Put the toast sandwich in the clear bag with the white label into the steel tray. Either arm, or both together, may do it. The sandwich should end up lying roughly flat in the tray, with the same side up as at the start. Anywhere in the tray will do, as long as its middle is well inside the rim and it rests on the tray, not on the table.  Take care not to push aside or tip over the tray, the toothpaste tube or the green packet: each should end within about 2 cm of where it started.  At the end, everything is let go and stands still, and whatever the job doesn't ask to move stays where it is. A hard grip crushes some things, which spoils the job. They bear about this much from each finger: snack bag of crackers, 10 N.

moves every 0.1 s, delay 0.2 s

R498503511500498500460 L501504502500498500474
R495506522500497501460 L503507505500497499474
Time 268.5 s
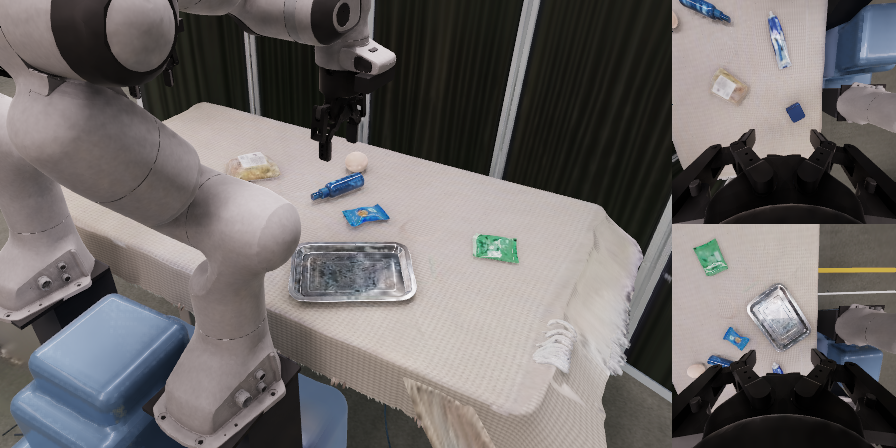C536 R503618468498600497446496416084e443529371 L399616536498600499444498417083e336529438

R491513544501493502460 L506515509500493498479
R487520562500491503460 L508522513499490497488
R484526575499489504460 L509528514498488497500
R484530580498488505460 L509531515498487496500
R485531583498488505460 L510532515498486496500
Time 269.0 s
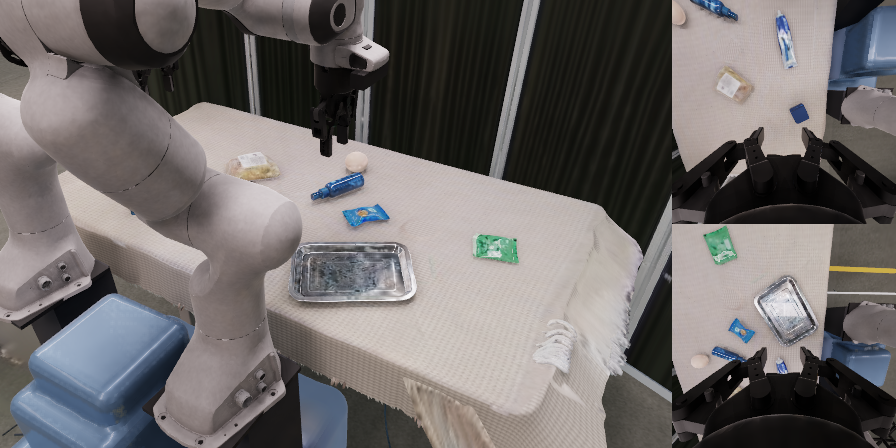C536 R498621484498600499454499411037e449526381 L401620540500600500451500413059e339528442

R486532583499488505468 L510532515498485496500
R486532583499487506478 L511532514497485496500
R485532582499487506488 L511532514497485496500
R485532582499487506500 L511532515498485496500
R485532583500486505500 L512533515498485496500
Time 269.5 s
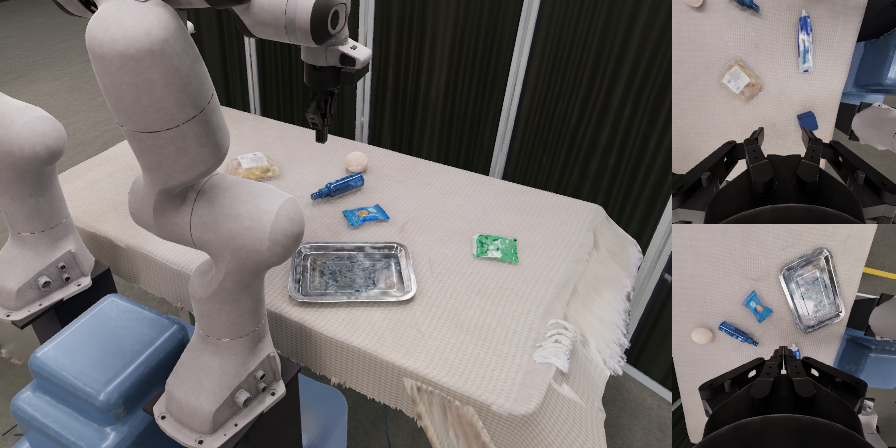C536 R492630511494600499468497405001e460523406 L405630547505600500465501406059e345524451

R484533583500486506500 L512534515498485495500
R483535583501486506500 L512534515498484495500
R482536583501485506499 L513535515498484496500
R482537582501485506499 L513536516498484496500
R481539582501485506499 L514538516498483496500
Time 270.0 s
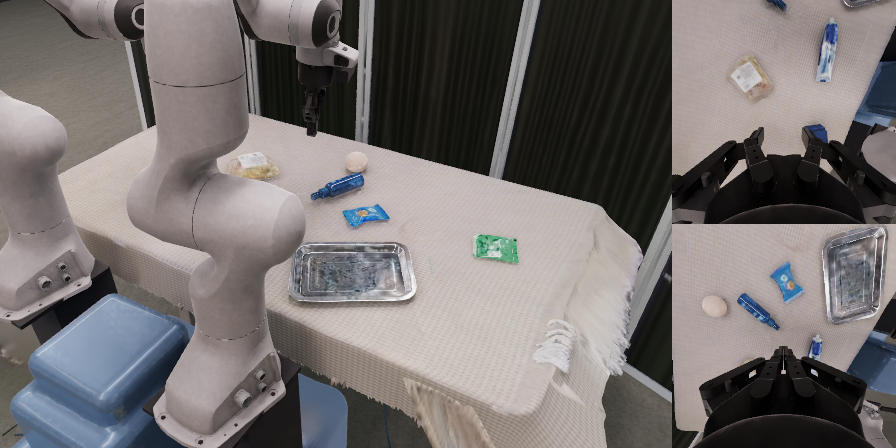C536 R485640537490600498485497401001e468530431 L409641553510599501482502402059e351523462

R480540581501484506499 L515539517498483496500
R479543579500484506499 L517541517498482495500
R479545577500483506499 L520542518498482495500
R478548573500482505499 L523546519498481495500
R478552570500481505499 L525549519497481495500
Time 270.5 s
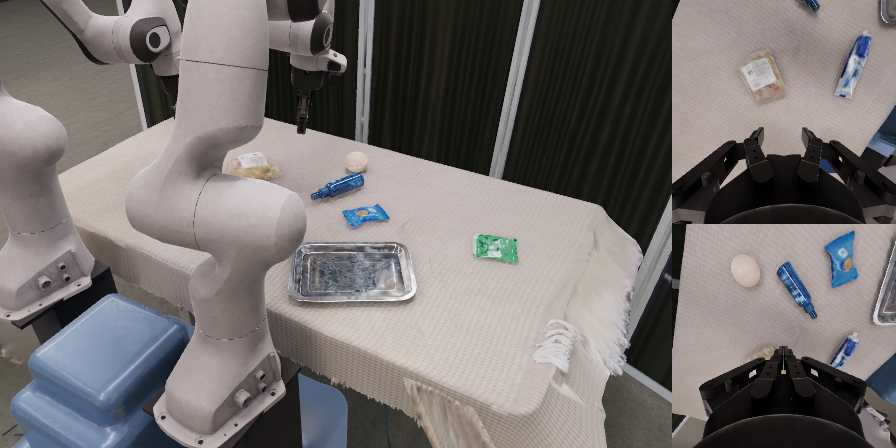C536 R477652563484599499503499400001e473544453 L414654559516599503503503400059e360523475

R479551557500483504499 L526549517497483496500
R481549546500485504499 L526548515498485496500
R486541530499489503499 L523540512498489497500
R490532519499492502499 L519532508498492498500
R495519512499494501499 L514520506499495499500
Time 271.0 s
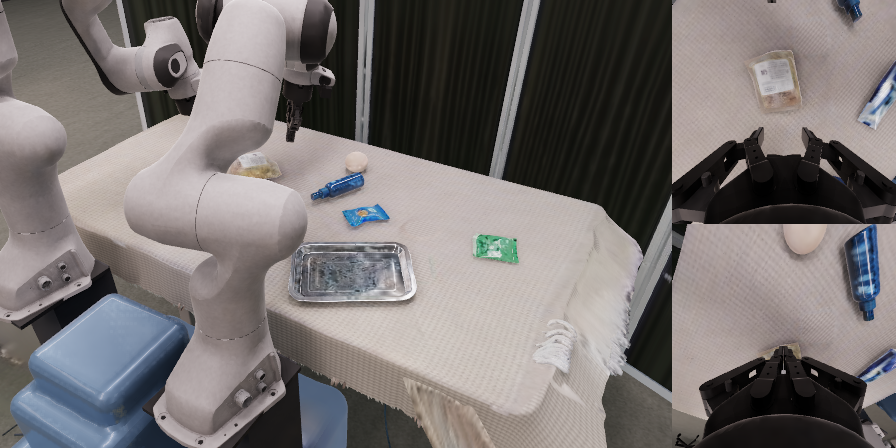C536 R469667578480598496519500402001e474560468 L420668564520598505520501402059e368526488

R498509508500496500499 L510511504499497499500
R500504505500497500499 L507505502
R500502503 L506503500
R500503502499497500499 L505503499
R500504501499497500499 L504503499
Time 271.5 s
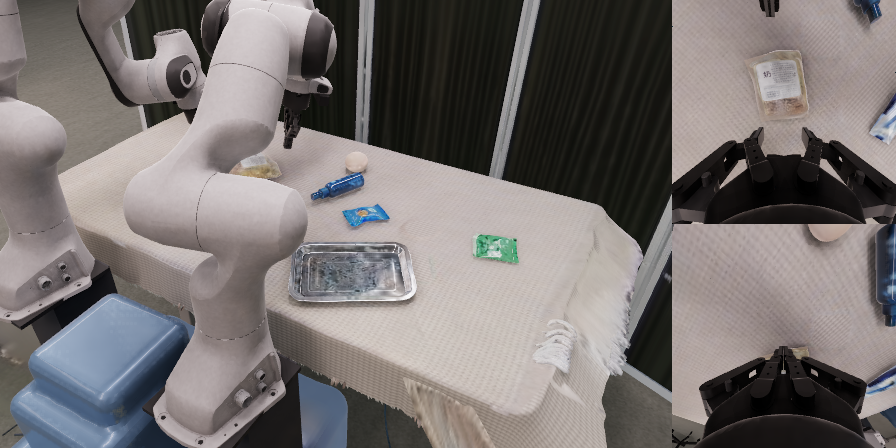C536 R468671581480598496522501403001e474567472 L422672565520598505523500403059e372529494

R499504502 L504503499
R499504502 L503503500
R500503501 L502502500
hold
hold
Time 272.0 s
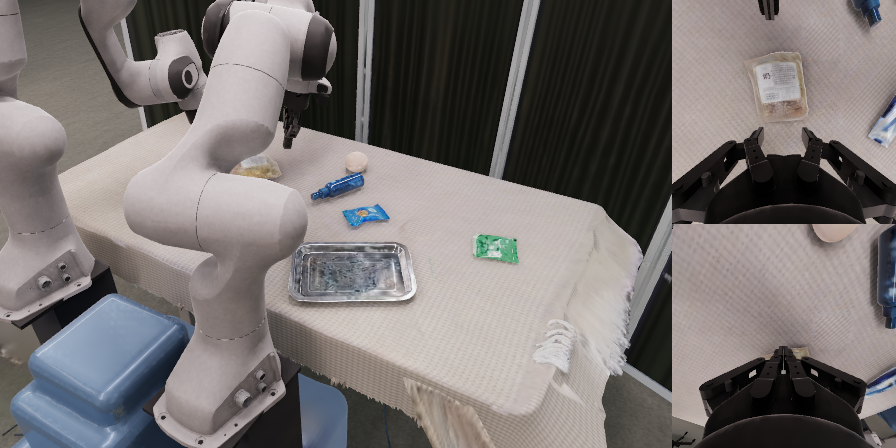C536 R468672581480598495525500403001e474567472 L423673565521598504524499403059e373529495

hold
hold
hold
hold
hold
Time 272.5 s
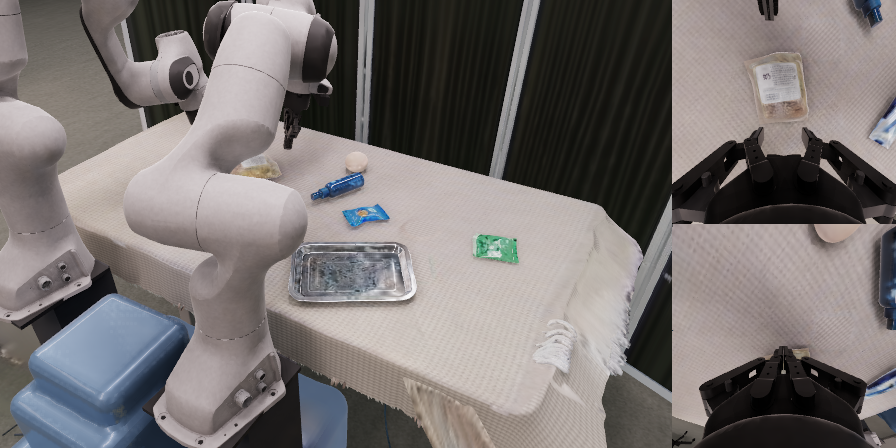C536 R468672582480598495525500403001e474569473 L424674565521598504525499403059e374530496

R496503498 L498503498500499500500
R492507497500499500499 L496506496
R492517496 L497516496
R493526496 L498526497
R494531497 L499531497
R495533499 L499532499
R496527500 L500526502
R496522500 L500520505
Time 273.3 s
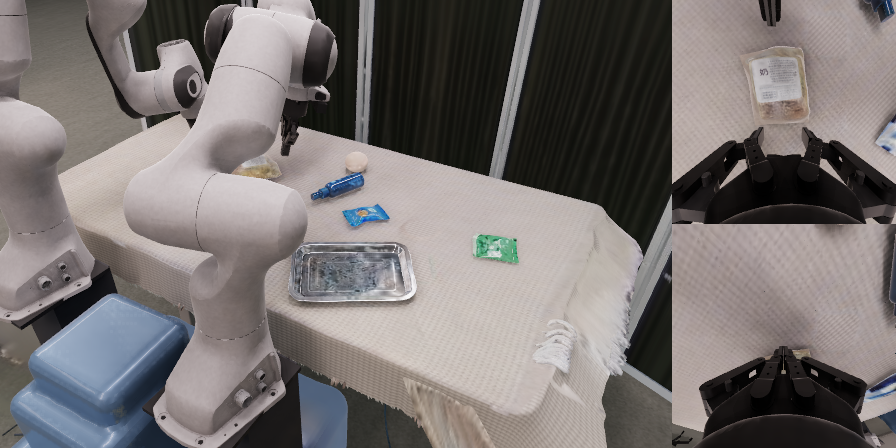C536 R466680580479597493525499403001e474571474 L424682563520598505527499404059e377533500

R496516501 L500515507
R497513501 L500512506
R496510501 L502510506
R495509500 L503508506
R493507499 L505506506
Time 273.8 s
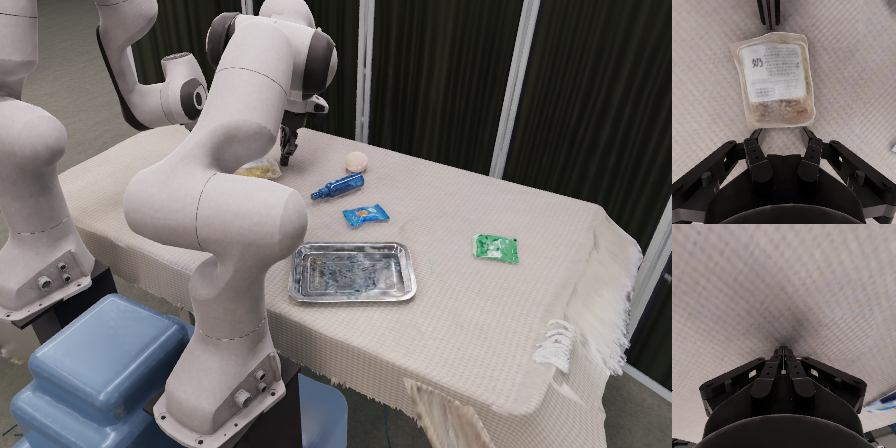C536 R465685580479597493526499403001e474574475 L425686564520598505527499404059e379536504

R491506498 L507506507
R489506497 L509505507
R487505497 L510505507
R486505496 L509504505
R486504495 L508504504
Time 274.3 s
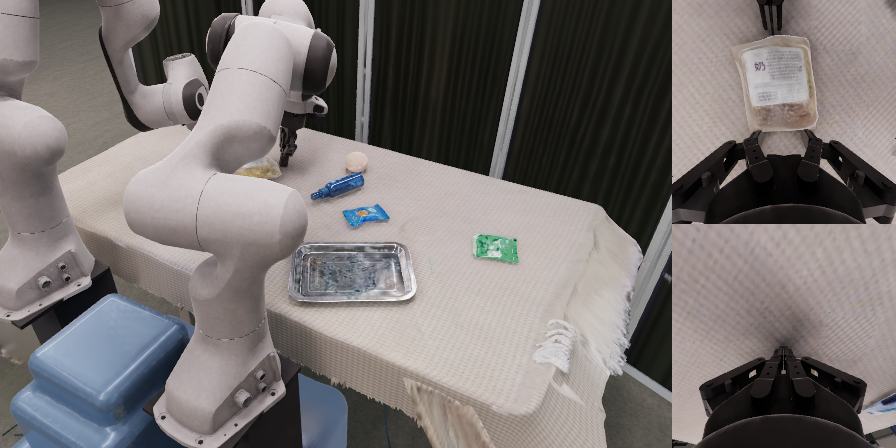C536 R464685580479598493526499404001e474574475 L426686565521598505527500404059e380536505

R488503495 L506503503
R489502494 L505502502
R489499494 L505499502
R489497494 L505497502
R489492494 L505492503
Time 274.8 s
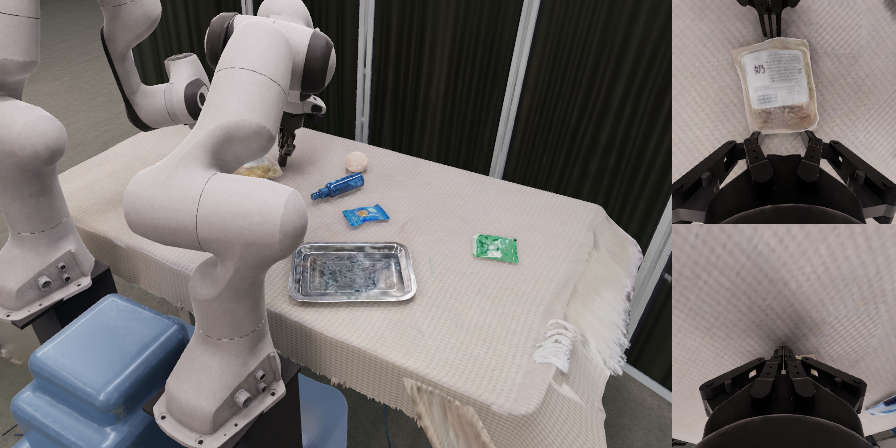C536 R463685580479598494527500404001e474573475 L427686566521598505526500404059e380537505

R489487493 L505487503
R489477493 L506477503
R488469492 L506467502
R488464491 L505459502
R488461489 L504455500
